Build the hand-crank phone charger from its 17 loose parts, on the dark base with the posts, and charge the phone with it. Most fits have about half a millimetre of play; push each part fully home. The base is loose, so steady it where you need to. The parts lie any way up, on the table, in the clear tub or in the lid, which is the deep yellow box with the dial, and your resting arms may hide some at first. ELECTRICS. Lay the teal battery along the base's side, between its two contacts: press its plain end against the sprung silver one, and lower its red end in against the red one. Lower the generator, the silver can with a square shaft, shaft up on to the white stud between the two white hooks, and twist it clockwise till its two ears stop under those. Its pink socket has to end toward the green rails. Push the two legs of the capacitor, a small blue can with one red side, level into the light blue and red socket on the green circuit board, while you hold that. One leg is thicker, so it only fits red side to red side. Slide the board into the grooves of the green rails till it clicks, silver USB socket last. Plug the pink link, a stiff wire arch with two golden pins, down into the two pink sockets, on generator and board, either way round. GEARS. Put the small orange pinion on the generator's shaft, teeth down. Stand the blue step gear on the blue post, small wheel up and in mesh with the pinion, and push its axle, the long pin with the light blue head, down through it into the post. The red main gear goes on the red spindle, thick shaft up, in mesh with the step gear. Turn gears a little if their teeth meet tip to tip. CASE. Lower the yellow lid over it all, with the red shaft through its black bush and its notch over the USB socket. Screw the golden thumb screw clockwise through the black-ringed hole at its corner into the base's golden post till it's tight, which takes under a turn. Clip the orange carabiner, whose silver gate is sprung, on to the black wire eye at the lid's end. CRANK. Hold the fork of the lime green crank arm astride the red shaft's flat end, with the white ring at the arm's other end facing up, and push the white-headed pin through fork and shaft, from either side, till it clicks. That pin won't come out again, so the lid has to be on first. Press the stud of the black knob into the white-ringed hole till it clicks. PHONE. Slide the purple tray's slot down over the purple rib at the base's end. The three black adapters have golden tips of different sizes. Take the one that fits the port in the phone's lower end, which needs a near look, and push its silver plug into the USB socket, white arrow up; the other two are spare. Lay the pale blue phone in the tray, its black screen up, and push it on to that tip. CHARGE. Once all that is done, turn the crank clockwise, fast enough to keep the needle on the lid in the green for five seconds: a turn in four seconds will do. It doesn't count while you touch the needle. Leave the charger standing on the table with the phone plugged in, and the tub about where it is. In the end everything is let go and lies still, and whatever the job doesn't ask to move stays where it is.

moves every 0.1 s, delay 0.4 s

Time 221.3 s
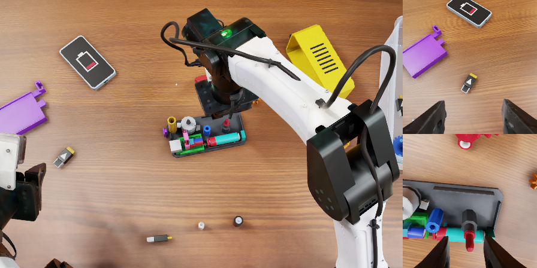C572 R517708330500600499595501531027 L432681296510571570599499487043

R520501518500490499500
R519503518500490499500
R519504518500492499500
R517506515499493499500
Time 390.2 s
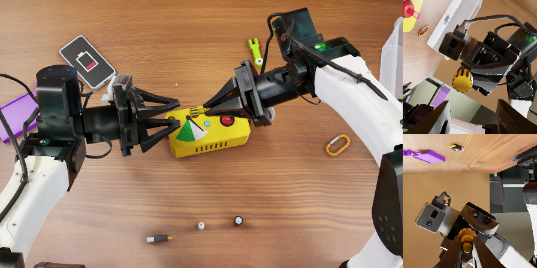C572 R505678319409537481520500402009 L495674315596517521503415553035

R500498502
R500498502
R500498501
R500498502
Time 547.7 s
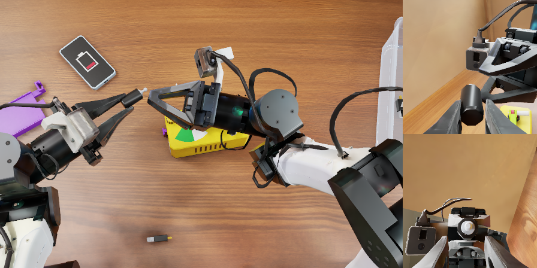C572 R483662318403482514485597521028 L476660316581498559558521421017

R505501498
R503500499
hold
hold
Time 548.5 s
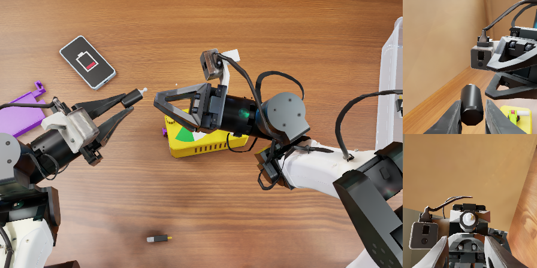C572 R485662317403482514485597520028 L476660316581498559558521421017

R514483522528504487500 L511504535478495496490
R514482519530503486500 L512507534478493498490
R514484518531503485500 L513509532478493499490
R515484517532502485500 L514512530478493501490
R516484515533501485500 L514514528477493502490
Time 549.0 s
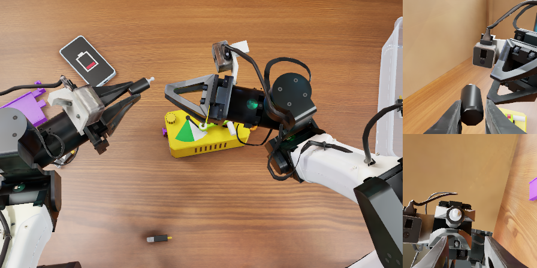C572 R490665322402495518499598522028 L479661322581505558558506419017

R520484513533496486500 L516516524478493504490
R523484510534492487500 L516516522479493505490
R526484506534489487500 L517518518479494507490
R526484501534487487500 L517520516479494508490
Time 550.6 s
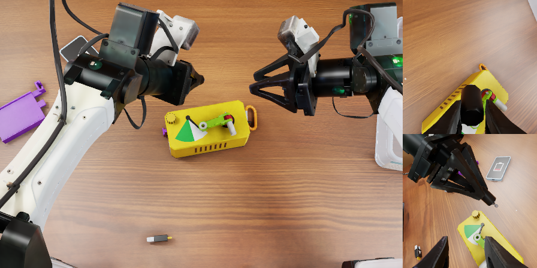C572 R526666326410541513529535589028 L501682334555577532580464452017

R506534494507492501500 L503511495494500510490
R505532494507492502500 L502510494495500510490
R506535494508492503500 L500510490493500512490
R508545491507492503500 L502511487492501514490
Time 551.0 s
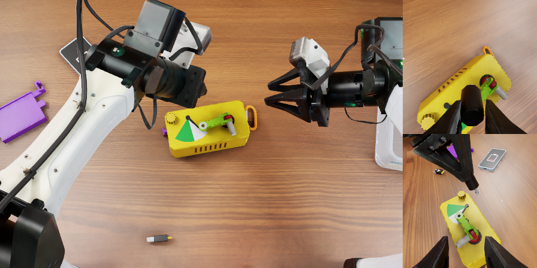C572 R533677325411544513523519595028 L502685331543587523585470456017

R505534493505493503500 L502510492494501511490
R504532493507493503500 L500510492494501512490
R505531494508493503500 L498509491494501513490
R506534492506494503500 L499508490494502513490
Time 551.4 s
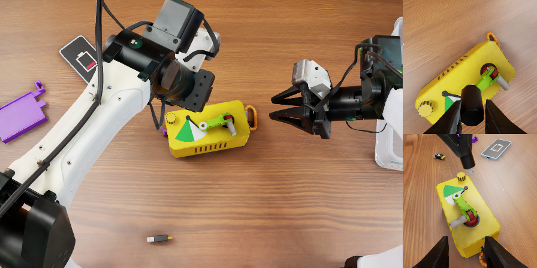C572 R536688323411544511517511598028 L503686328534593516587476457017

R505531492506494503500 L500508491495501511490
R502520495505495503500 L499507495497501508490
R499511497503497503500 L498512495497500507490
R498506498501498503500 L498516495497501507490
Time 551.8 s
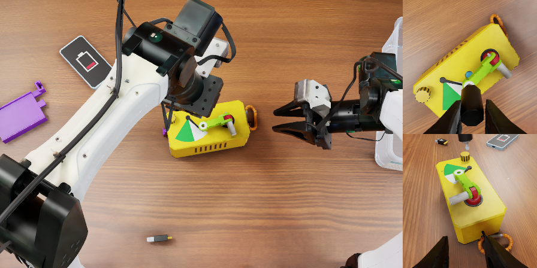C572 R538698321410543509512505599028 L504687324523597509589483457017

R497505497498499503500 L498519493496501507490
R497504497497499504500 L498520492495501507490
R497504497497499504500 L496521491495501506490
R498504498498499503500 L496522490495501506490
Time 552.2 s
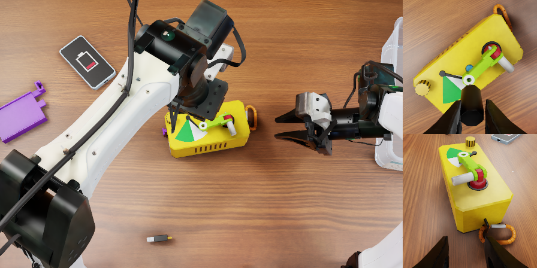C572 R540704320410543508508498600028 L504688323518598508589487457017

R499502499 L496520491495501506490
L499518495497501504490
L500517498498500503490
L499517497497500503490
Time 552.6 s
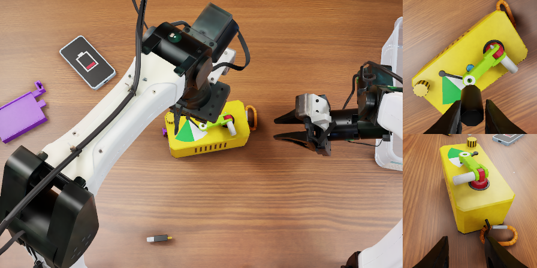C572 R540704319409541507507498600028 L504690322515599507590490457017

L498516495496500504490
L497516494496501504490
L497515494496501504490
L497514494497501503490
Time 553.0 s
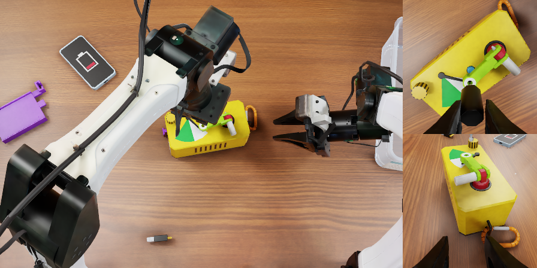C572 R539705319409540507507499600028 L504691322515599507590490457017

L497514494497501503490
L498512495497501503490
L499507497
L500503498
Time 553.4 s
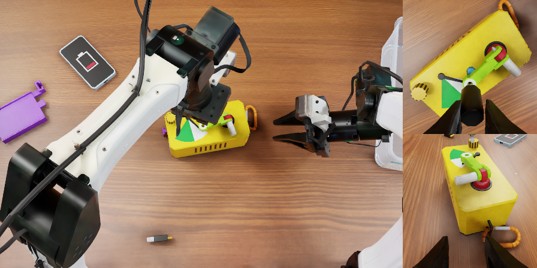C572 R539705319409540507507499600028 L504692322514599507590490457017

hold
hold
hold
hold
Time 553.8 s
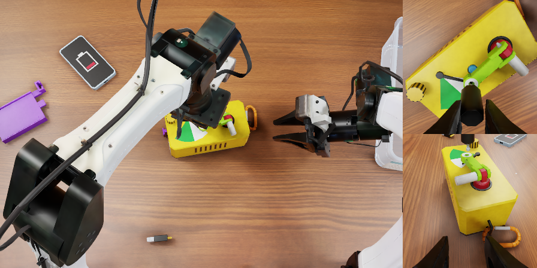C572 R539705319409540507507499600028 L504695321512599505590491457017

hold
L500501499
L500502498
L500502498
L500501500
L501501501
hold
L501499502
L501499503
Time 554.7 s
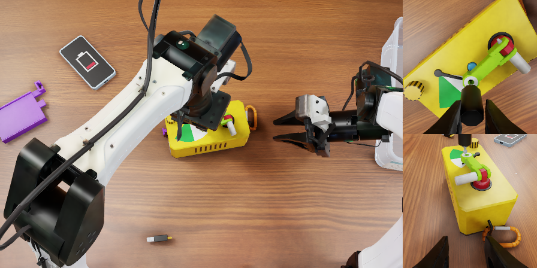C572 R539705319409540507507499600028 L503696320511599503590492456017

L502499503
L501499502
hold
hold
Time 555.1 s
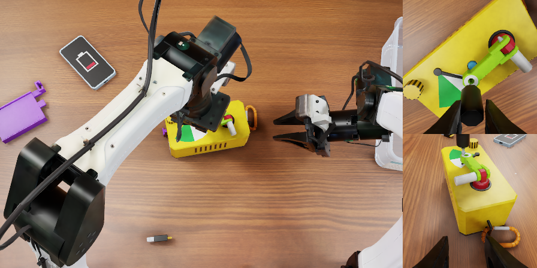C572 R539705319409540507507499600028 L503697320511599503590492456017

hold
L500499501500500501490
L501499501
L501499501500500502490
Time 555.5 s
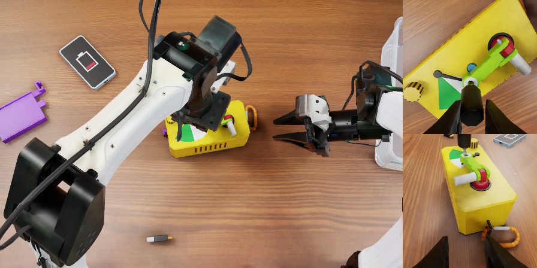C572 R539705319409540507507499600028 L504697320511599504590492456017

L502499501
L502500502
L502499502
L501500503
L502500502
L501500502
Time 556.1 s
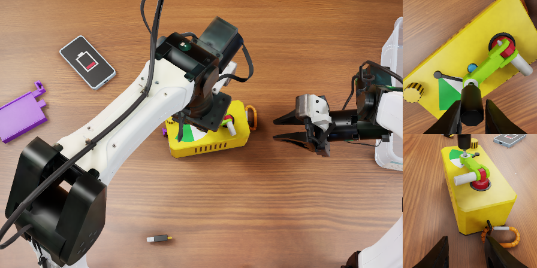C572 R539705319409540507507499600028 L504697320510599504589493456017

L501500502
L501500502
L501500502
L501500502
L501500502
L501499502
L501498501
L501497501
L500497500
hold
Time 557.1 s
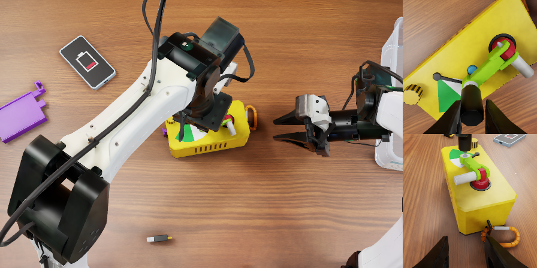C572 R539705319409540507507499600028 L504698321510599504589493456017

hold
hold
L501501500
L501503500
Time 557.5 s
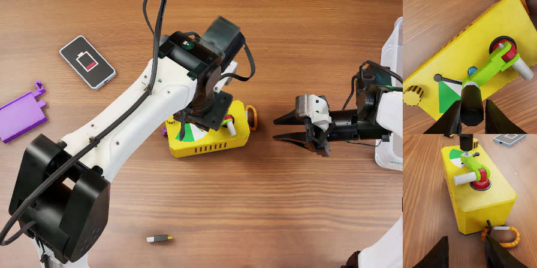C572 R539705319409540507507499600028 L504698321509599504590493456017

L500505499500501501490
L500508499
L499512498498502502490
L498514497497501502490
L498515496497501502490
L497515495496501502490
L497517493495501503490
L496520492495501503490
L495519492495501503490
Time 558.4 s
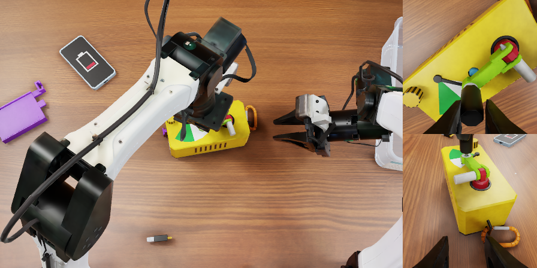C572 R539705319409540507507499600028 L504699321508600503590494456017

L495518492495501503490
L495518492495501503490
L495518492495501503490
L495518492495501503490
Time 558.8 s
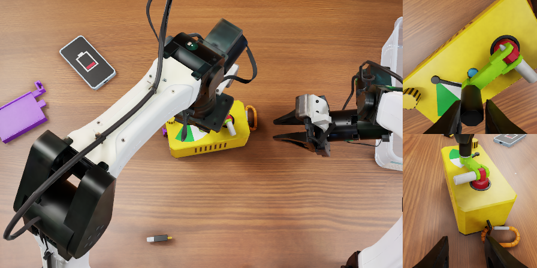C572 R539705319409540507507499600028 L504700321508600503590494456017

L495518492495501503490
L495517493495501503490
L495517493495501503490
L495517493495501503490
L498508496498501501490
L500499500500500500490
hold
hold
hold
hold
L500500500500500500514
L500500500500500500511
L500500500500500500509
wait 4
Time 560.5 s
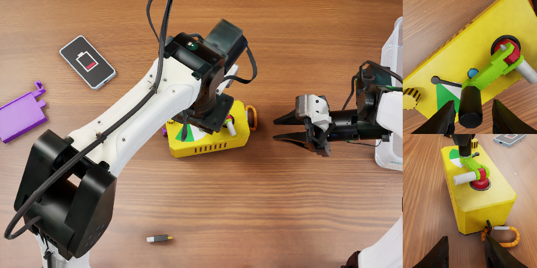C572 R539705319409540507507499600028 L504700321507600502590494456028

hold
L498484500
L497468500
L500470504502499498500
L502481508504499497500
L500491504503499498500
L500492503502499498500
L499492503
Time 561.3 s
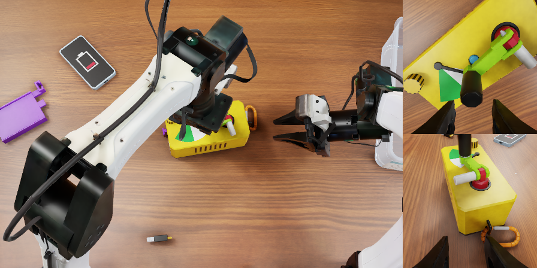C572 R539705319409540507507499600028 L503696319505600499590495456028

L499492503
L500492503
L501493502
L501493501
L500495501
L500496501
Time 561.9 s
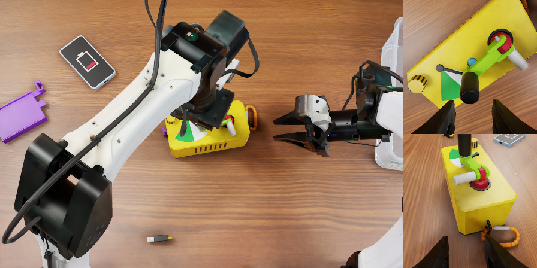C572 R539705319409540507507499600028 L504694320506600501590495456028

hold
hold
hold
hold
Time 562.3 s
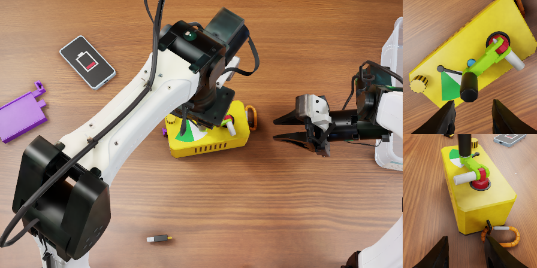C572 R539705319409540507507499600028 L504692321507600502590494456028

R504498497498505498500 L485505500501502500507
R508495494497509496500 L471509500501505500507
R511492488495512494500 L460514498500507501500
R508492489496510495500 L469515497499508501500
R509493489495511494500 L470516497499510501507
R510496488494513494500 L467516498500511500507
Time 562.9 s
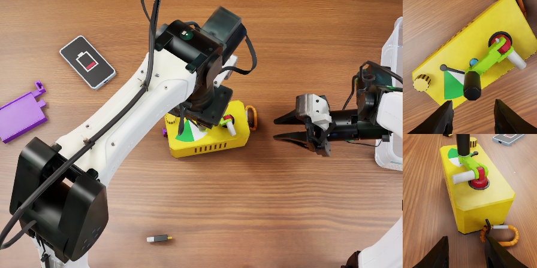C572 R540705319409541508509499600028 L502692321508600503590494457033

R512494488494515493500 L461516498501512499500
R513493488493515493500 L460515498501513499507
R514495488492516493500 L461515497500514499507
R514496488493516493500 L462516498500514498500
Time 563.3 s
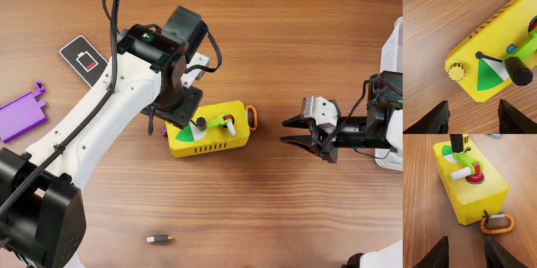C572 R543702317413546517520501598028 L489694322508600505589495454039

R514497487493516493500 L462516498500514498507
R514497488493516493500 L463516497500515498507
R514498487492516493500 L465515497501515498500
R514499487492516493500 L465517498501515497508
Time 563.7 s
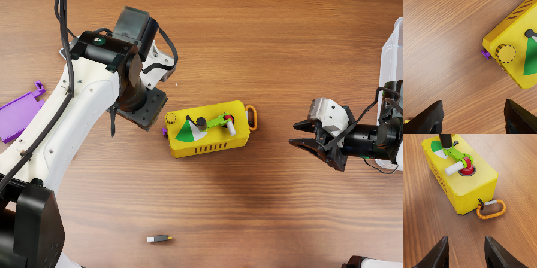C572 R547699315420553528534502594028 L474696324508599507586497449047

R514499487492517493500 L465518498500515497507
R515500488493517492500 L465519497499515497500
R515497489494517492500 L466517500500516497507
R516496491495517492500 L467517502501516497507
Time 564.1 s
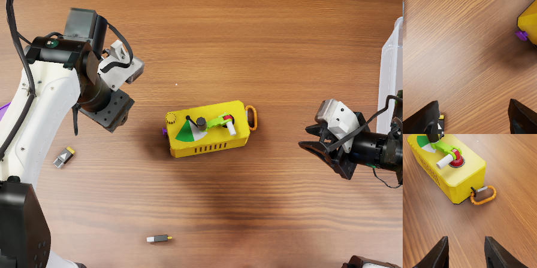C572 R552695312429560537548503588028 L459699325510599509582497443056

R516494493496516492500 L467517505502515497500
R512496496497512494500 L480515505501513497500
R512496495497512494500 L479515505500513496508
R513495494496513494500 L474515506501513496508
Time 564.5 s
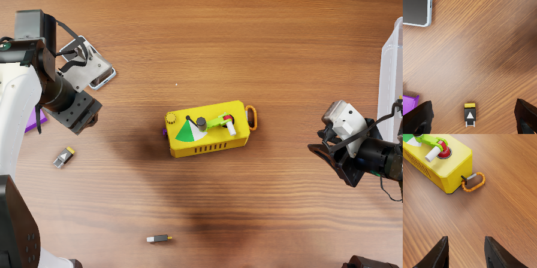C572 R556692309441567544561502579028 L445700326511599511577498436066

R515492494497515493500 L466517505501513496500
R512492498499511494500 L464518504501513496507
R508493501501507496500 L466517506501514496507
R504494502501504497500 L466517505501515495500
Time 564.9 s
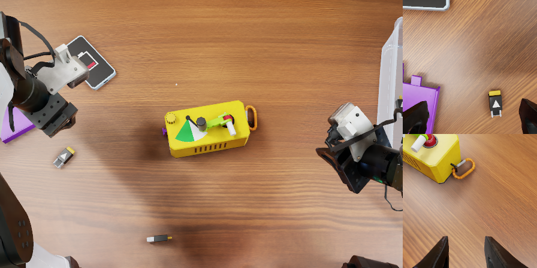C572 R559692307450573547571503570028 L434702327513598512572499430073

R502494502502502498500 L469518505501514495507
R501494502503501498500 L475519504502513495507
R500493502503500499500 L482518504501512495500
R499494502 L487516503501511495500
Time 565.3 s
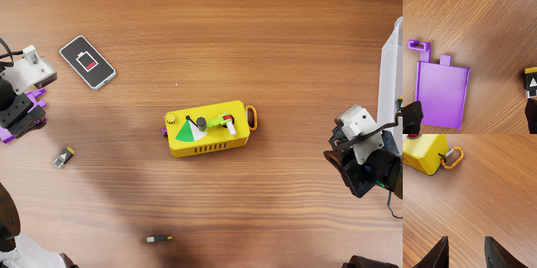C572 R563691305459577549578502562028 L419704329514598514567501426082

R499496502 L490516503500510495500
L495515502500508495500
L502518503500506496500
L506519503500505496500
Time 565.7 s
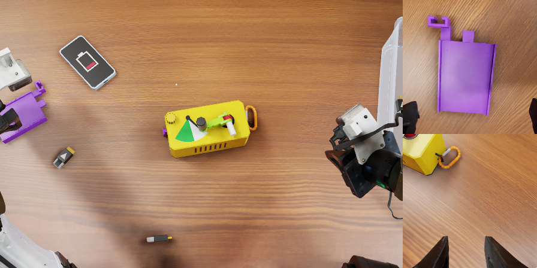C572 R563690305460577550579501561028 L408706330516598515561502421088

L509522502499504495500
L510524503499503495500
L511527501498503495500
L512527499497503495500
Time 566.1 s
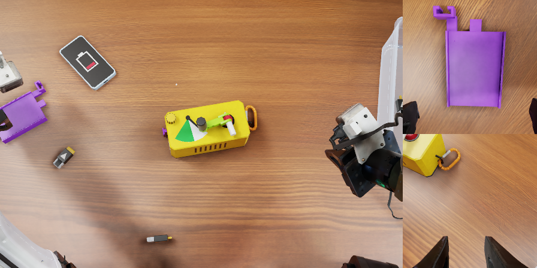C572 R563690305460577550579501561028 L404707331517597515557503418088

L512526497496503495500
L512524497496503495500
L512522497497503495500
L512521496497503495500
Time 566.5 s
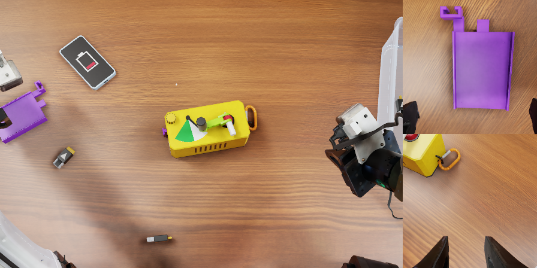C572 R563690305460577551579501561028 L403708332516597517556506418088

L512521496496503495500
L511517497497502495500
L507509499499502497500
L504503500
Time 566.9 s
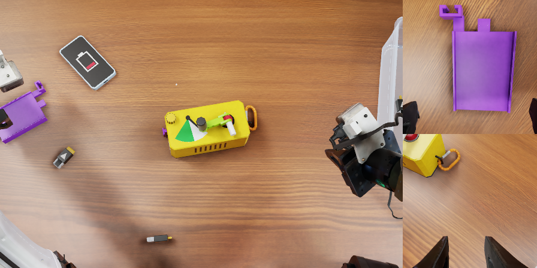C572 R563690306460576551579500561028 L403709332516597517556505418088

hold
hold
hold
hold
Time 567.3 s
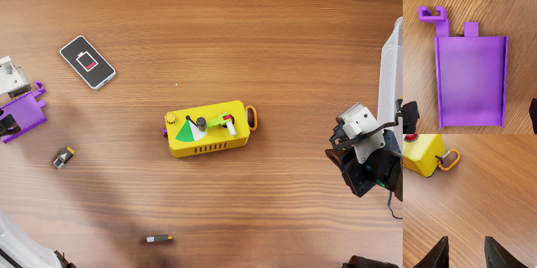C572 R563690306460576551579500561028 L406714331520597514555500417088

hold
L501508502
L503514503500500499500
L504514501
L504513499
L503510501
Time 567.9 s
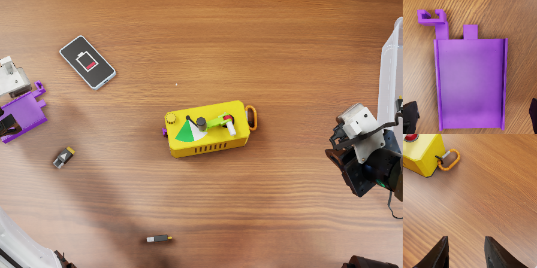C572 R563690306460576551579500561028 L406714332521597514554501416088

L503510501
L503511501
L503509500
L502509500
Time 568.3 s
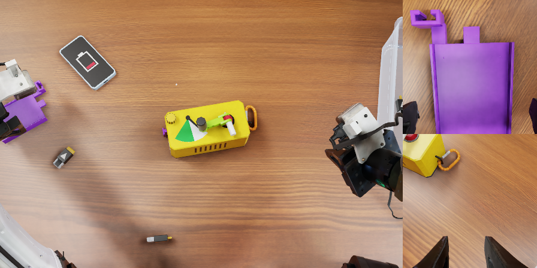C572 R563690306460576551579500561028 L407719332521597514554501416088

L502509500
L502510501
L502507500
L502504499
